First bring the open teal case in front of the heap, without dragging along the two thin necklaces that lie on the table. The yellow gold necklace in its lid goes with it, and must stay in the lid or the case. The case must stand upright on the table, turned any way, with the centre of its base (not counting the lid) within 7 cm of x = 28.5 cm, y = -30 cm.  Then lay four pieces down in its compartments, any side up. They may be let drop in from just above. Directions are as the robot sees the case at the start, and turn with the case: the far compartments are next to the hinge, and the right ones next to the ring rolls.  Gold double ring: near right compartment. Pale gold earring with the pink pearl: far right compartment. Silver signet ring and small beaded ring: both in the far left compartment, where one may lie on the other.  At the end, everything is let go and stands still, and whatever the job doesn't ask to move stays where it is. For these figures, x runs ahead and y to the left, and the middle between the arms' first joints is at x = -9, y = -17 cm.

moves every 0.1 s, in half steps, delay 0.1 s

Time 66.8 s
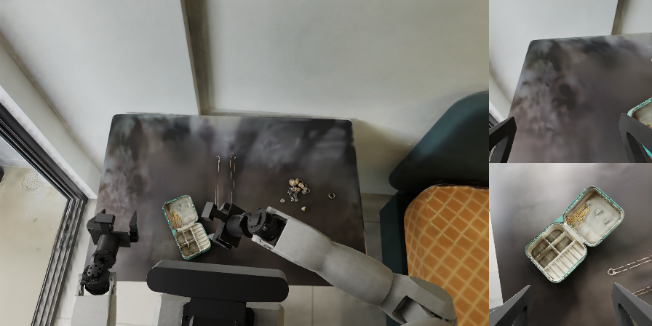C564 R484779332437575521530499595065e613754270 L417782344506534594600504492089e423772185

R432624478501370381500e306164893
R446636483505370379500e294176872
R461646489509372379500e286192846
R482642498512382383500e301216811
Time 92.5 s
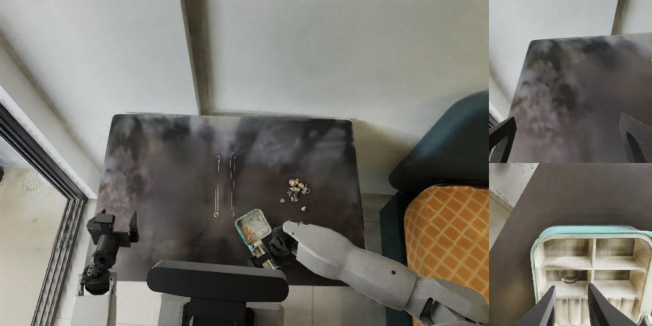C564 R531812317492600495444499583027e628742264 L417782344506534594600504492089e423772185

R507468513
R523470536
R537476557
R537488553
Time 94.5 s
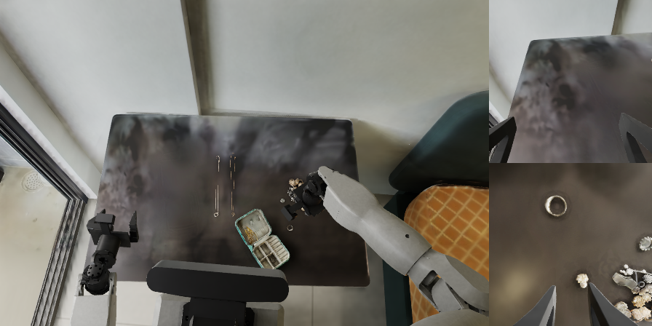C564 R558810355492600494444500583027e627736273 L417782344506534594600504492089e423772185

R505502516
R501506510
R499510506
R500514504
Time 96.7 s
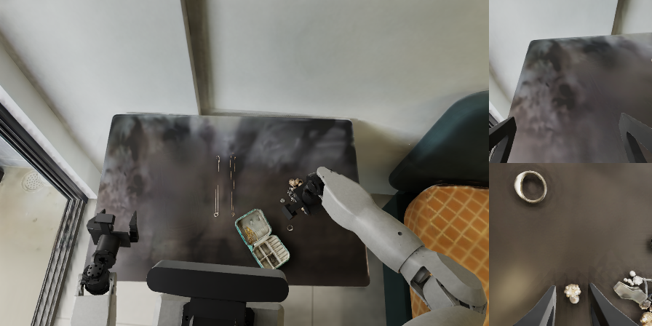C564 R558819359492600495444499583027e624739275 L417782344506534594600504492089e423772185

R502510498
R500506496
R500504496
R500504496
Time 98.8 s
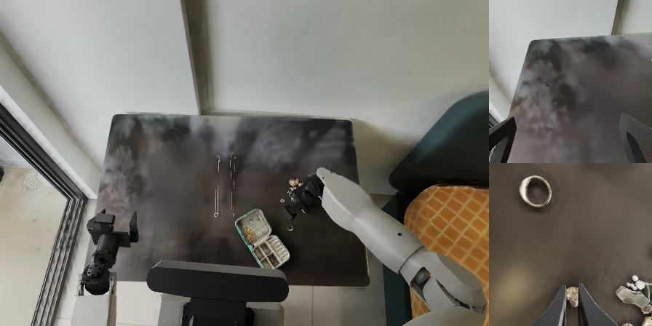C564 R558818357491599494443500582010e624739275 L417782344506534594600504492089e423772185

R505456508
R503472510
R503486506
R502490504
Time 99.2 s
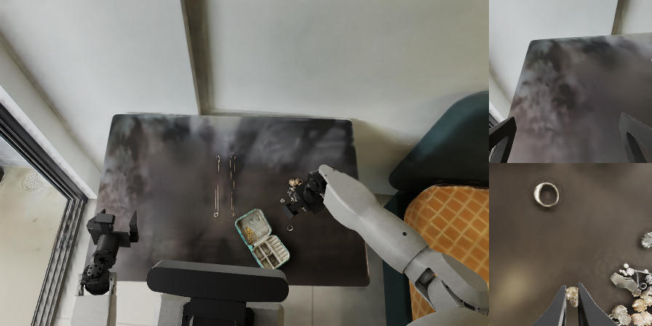C564 R558813357491599494442500582010e625737274 L417782344506534594600504492089e423772185

R500490504
R500490504
R502494502
R502494504
R502496502
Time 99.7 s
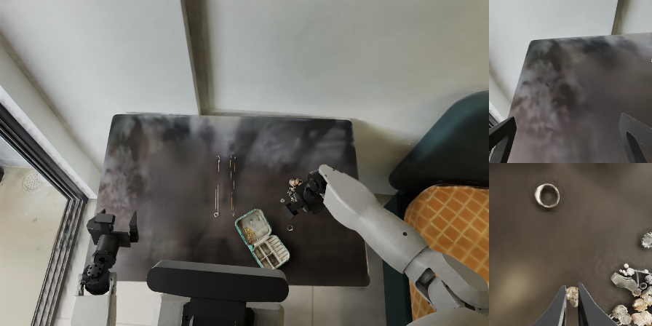C564 R558813357491599494443500582010e626737274 L417782344506534594600504492089e423772185

hold
hold
hold
R489492491
R480482482
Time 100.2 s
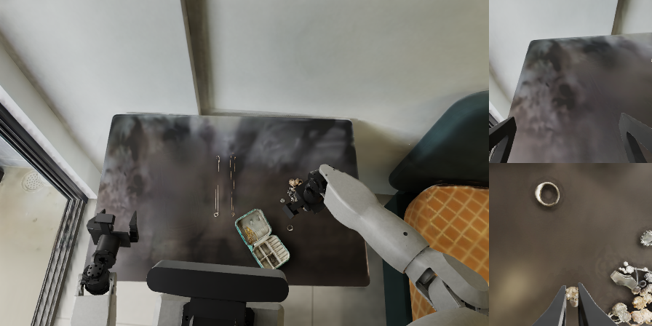C564 R558812357491599494443500582010e626736274 L417782344506534594600504492089e423772185

R465482463
R453488450
R469496463
R466502461
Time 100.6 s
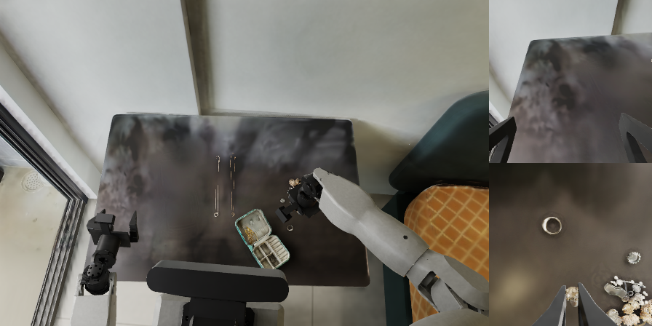C564 R551807352490599495443499582010e627736273 L417782344506534594600504492089e423772185

R461508451
R451504442
R446504441
R447504443
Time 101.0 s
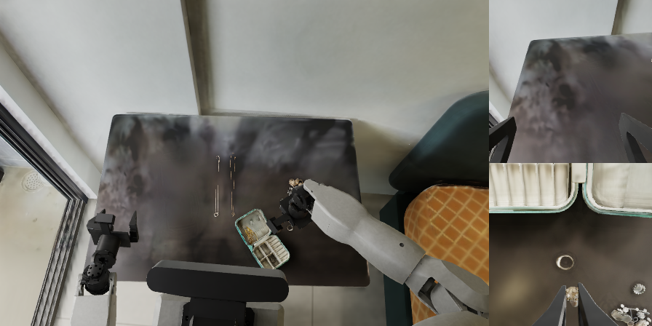C564 R545808343491599495444499583010e627737271 L417782344506534594600504492089e423772185

R447504445
R447506445
R454506452
R460506459
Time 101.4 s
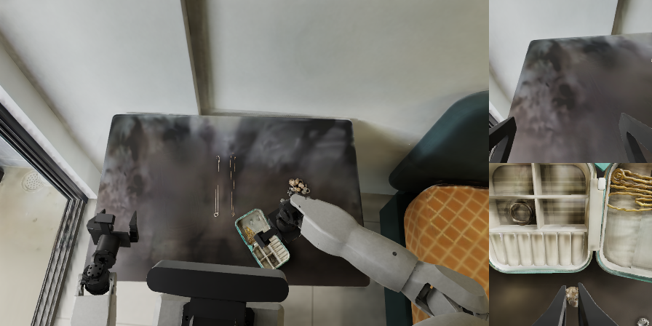C564 R535808333491599495444499583010e626740270 L417782344506534594600504492089e423772185

R472504474
R478504478
R480506480
R480506480
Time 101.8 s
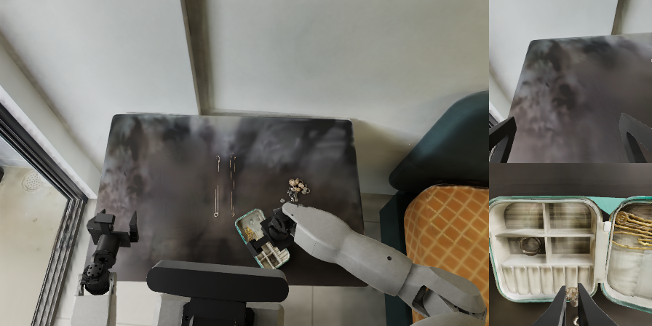C564 R530809328491599495444499583010e624742270 L417782344506534594600504492089e423772185

R480506482
R485504485
R489508489
R491514491
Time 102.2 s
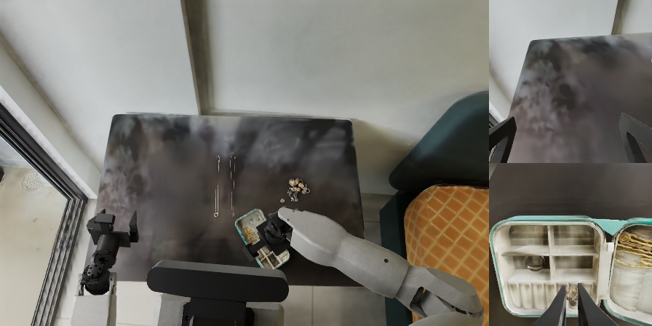C564 R528809325491599495443499582010e623743270 L417782344506534594600504492089e423772185

R493518493
R493516495
R496510498
R498506500
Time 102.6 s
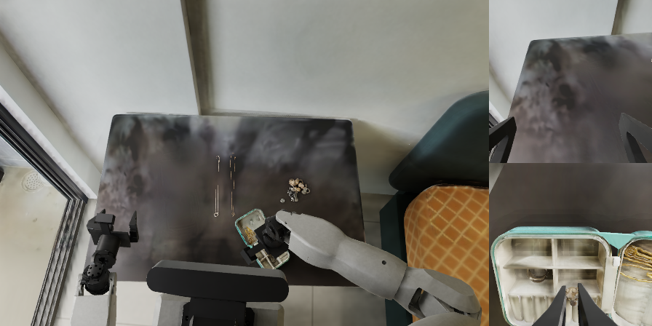C564 R527811323491599494443500582010e623744269 L417782344506534594600504492089e423772185

R500504502
R500504502
hold
hold
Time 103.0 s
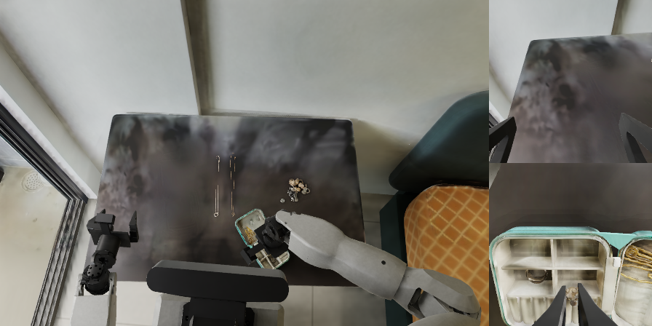C564 R527812323491599494443500582010e623744269 L417782344506534594600504492089e423772185

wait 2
R500500500500502500521
R500500500500502500521
R500500498500500500518
hold
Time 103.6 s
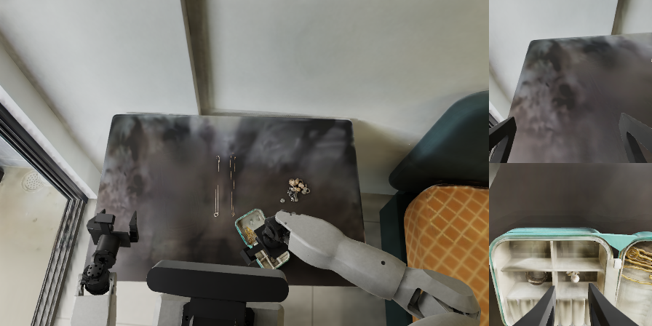C564 R526812323491599494443500582028e622745269 L417782344506534594600504492089e423772185

hold
hold
hold
R505482506
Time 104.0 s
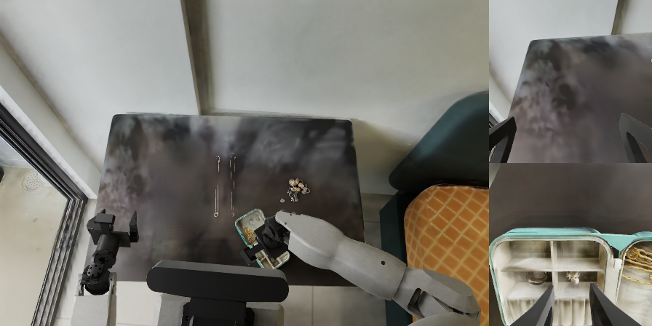C564 R526812323491599494443500582029e623744269 L417782344506534594600504492089e423772185

R511464511
R531466527
R550476546
R550488546
R554498545
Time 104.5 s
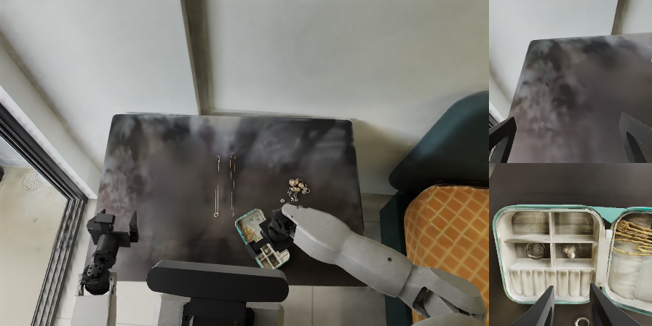C564 R531807328491599494443499582029e625742269 L417782344506534594600504492089e423772185

R550502544
R552504544
R537500531
R530504525
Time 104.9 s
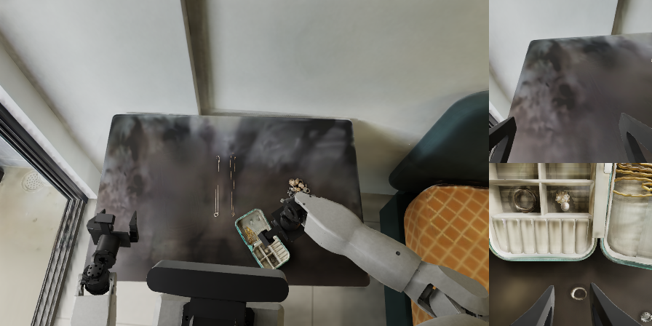C564 R540808336491599494443500582029e627739269 L417782344506534594600504492089e423772185

R524508520
R524512520
R520508516
R513504513
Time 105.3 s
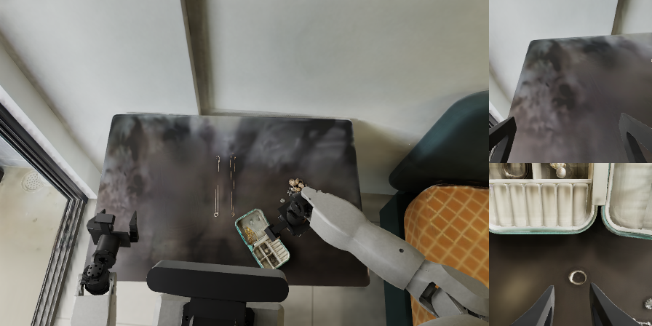C564 R545809339491599494443500582029e627738269 L417782344506534594600504492089e423772185

R507506507
R502510504
R502514502
R502516502
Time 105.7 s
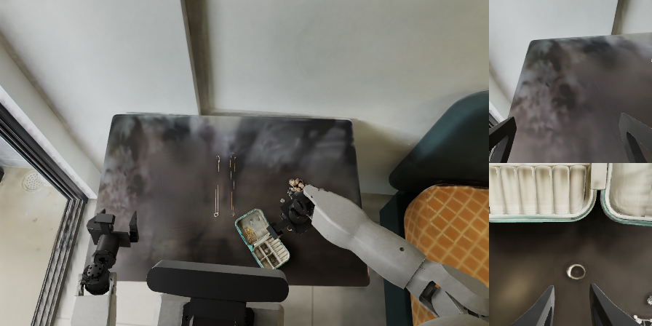C564 R546811341491599494444500583029e627738269 L417782344506534594600504492089e423772185

R500514500
R500510498
hold
hold
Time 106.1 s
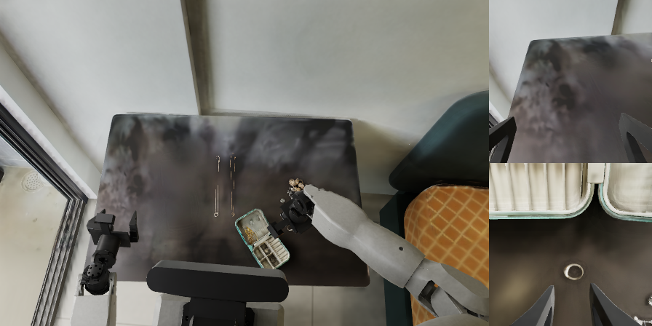C564 R546812342491599495444499583029e627738270 L417782344506534594600504492089e423772185

hold
R500508500
R500514500
R500516500
R498516498
R498512498
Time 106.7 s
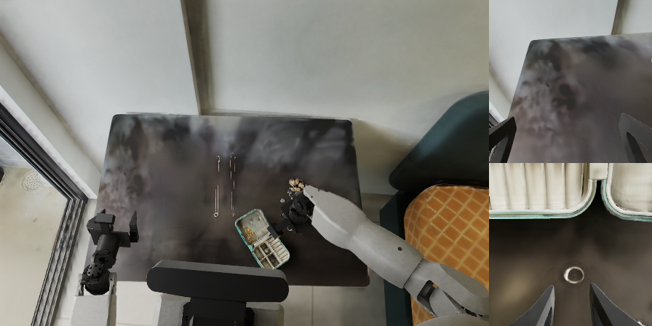C564 R547814342491599495444499583029e627739270 L417782344506534594600504492089e423772185

R500512498
R500514498
R500516500
R498518498
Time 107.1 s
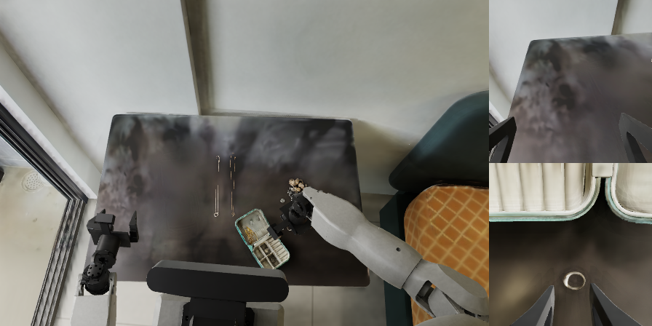C564 R547817342491599495444499583029e626740269 L417782344506534594600504492089e423772185

R498512500
R500510500
R500510500
R500508500
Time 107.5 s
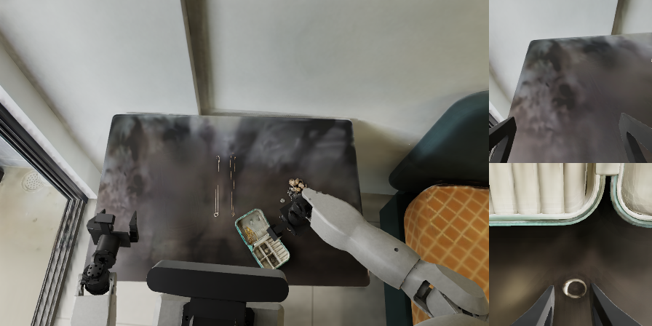C564 R547819342491599495444499583029e626741269 L417782344506534594600504492089e423772185

R500504498
hold
hold
hold
R500500500500498500471
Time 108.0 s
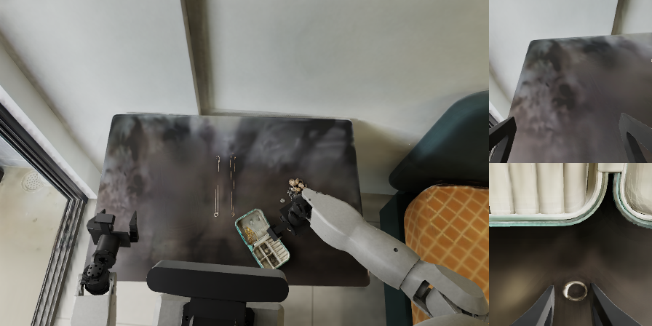C564 R547820342491599495444500583029e625741269 L417782344506534594600504492089e423772185

R500500500500498500471
R500500500500500500482
R500500500500500500482
R500500500500500500482
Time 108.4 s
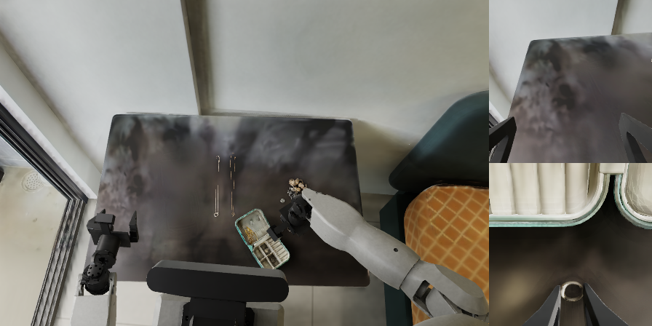C564 R547820342491599494443499582019e625741269 L417782344506534594600504492089e423772185

R500488500
R500474500
R500458500
R500446500
R503460506
R503480508
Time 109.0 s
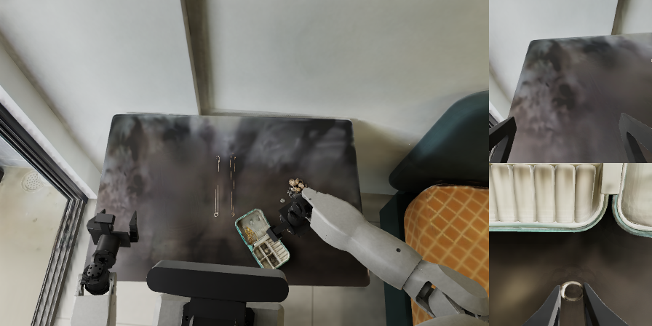C564 R546814341491599494442500582019e626739269 L417782344506534594600504492089e423772185

R502496500
hold
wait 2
R487488489
R472476476
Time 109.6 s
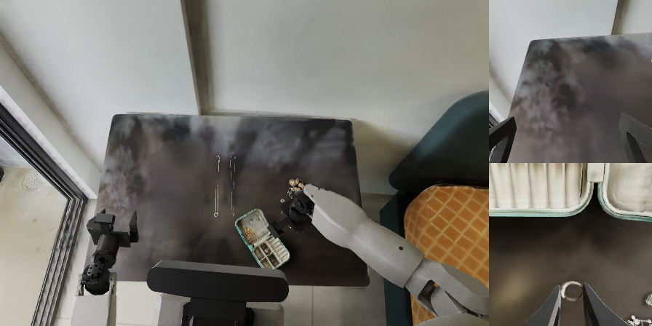C564 R546811342491599495443499582019e627738270 L417782344506534594600504492089e423772185

R452478462
R444488453
R450496454
R443500451
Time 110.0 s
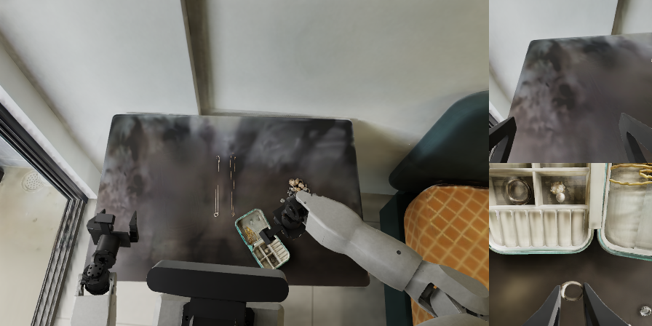C564 R539808335491599495444499583019e627739270 L417782344506534594600504492089e423772185

R442502453
R442502455
R455500466
R465500473
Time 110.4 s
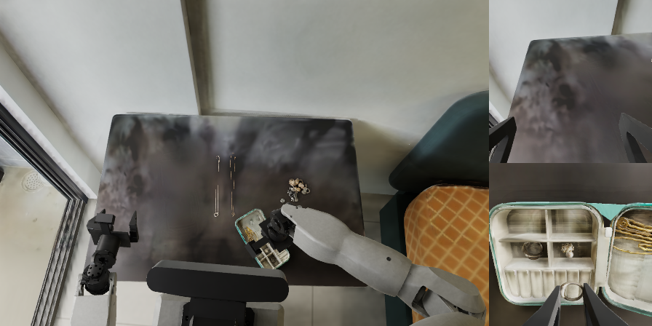C564 R529809326491599494443500582019e624742270 L417782344506534594600504492089e423772185

R472502478
R474504478
R476504480
R478502484
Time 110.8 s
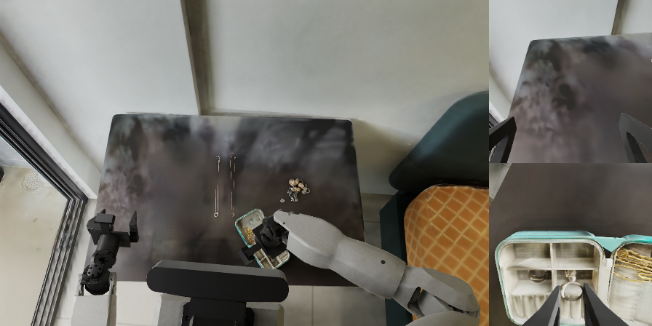C564 R524809322491599495443499582019e622744270 L417782344506534594600504492089e423772185

R485500491
R489506493
R491510493e497498506
R491514493e497500506
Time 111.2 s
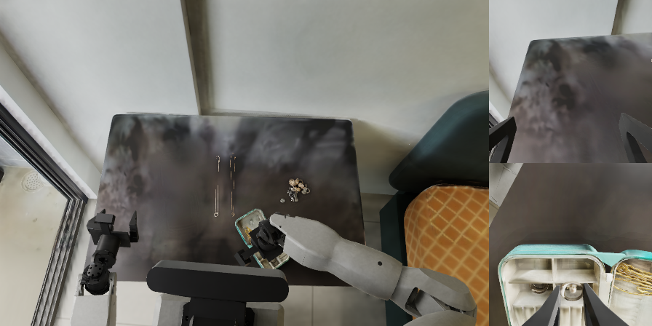C564 R522810320491599494443499582019e621745270 L417782344506534594600504492089e423772185

R492512497
R492506503
R496504504
hold
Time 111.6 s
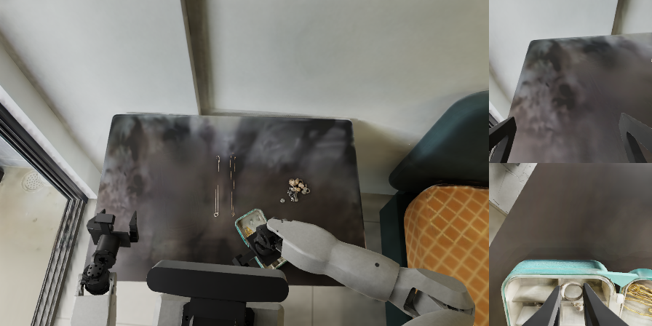C564 R521812318491599493442500582019e620746270 L417782344506534594600504492089e423772185

hold
hold
R498500504
R499500506
R501500506
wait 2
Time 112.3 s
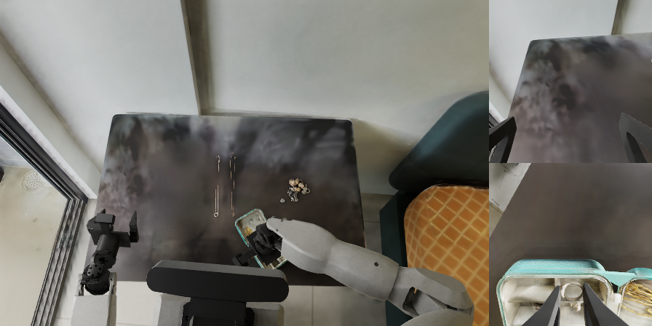C564 R521813319491599494443500582019e620746271 L417782344506534594600504492089e423772185

hold
R500500500500500500514
R500500500500500500509
R500500500500500500508
hold
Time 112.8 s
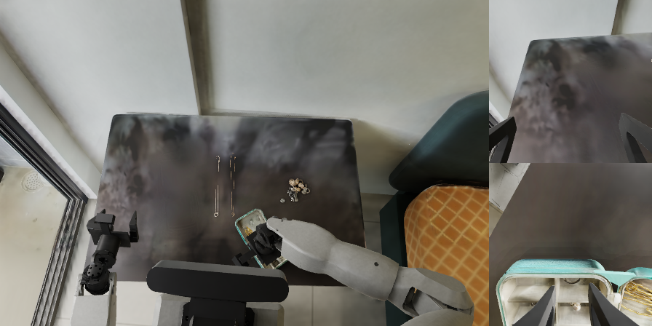C564 R521813319491599494443500582027e620746271 L417782344506534594600504492089e423772185

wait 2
R500484502
R502468504
R513462529
R521460552
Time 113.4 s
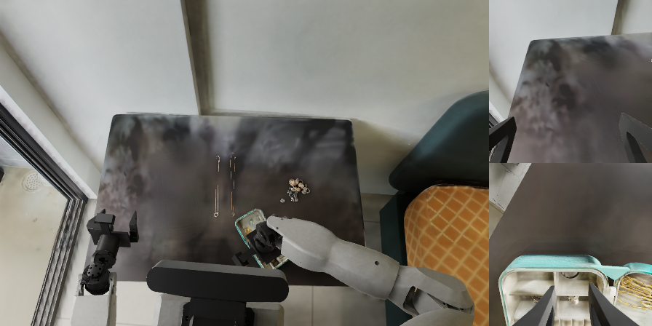C564 R521810320491599493443500582027e620745272 L417782344506534594600504492089e423772185

R534476569
R539488573
R534494563
R532496561
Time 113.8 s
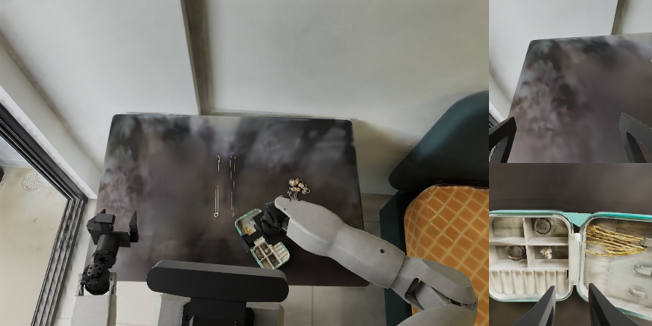C564 R526805332491599495443499582027e621742275 L417782344506534594600504492089e423772185

R532498565
R530498566
R528498566e495482529
R528502566e493482529
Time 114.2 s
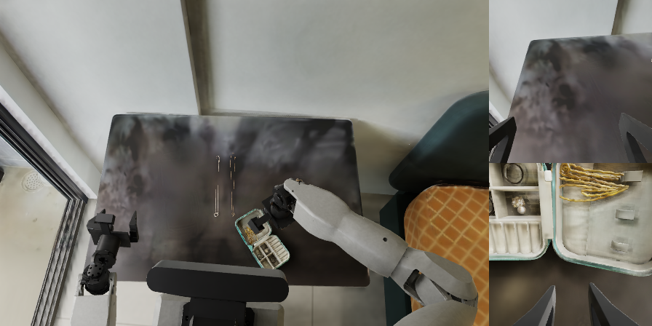C564 R533805344491599494443500582027e620740279 L417782344506534594600504492089e423772185

R528500568
R526502564
R521506554
R516508547
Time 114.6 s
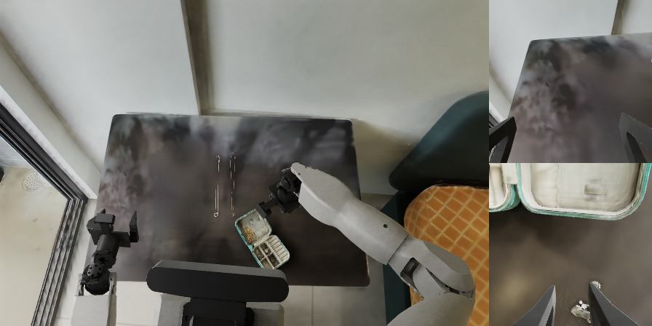C564 R538806356492599494443500582027e619738283 L417782344506534594600504492089e423772185

R511506529
R506510520
R503514516
R503516516
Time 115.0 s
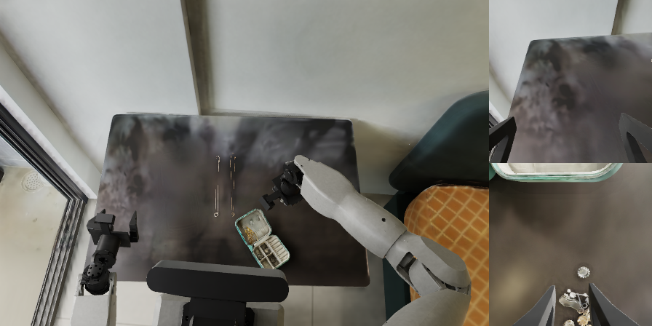C564 R541808362492599494443500582027e617738285 L417782344506534594600504492089e423772185

R503514512
R503510508
R500512502
R498514498
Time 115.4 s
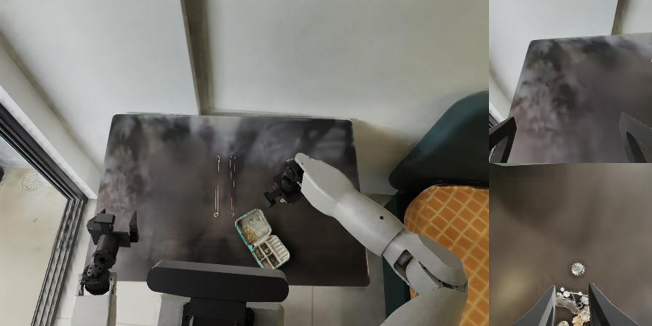C564 R542810365491599494444500583027e616738286 L417782344506534594600504492089e423772185

R498516498
R498516498
R498510498
R498504498
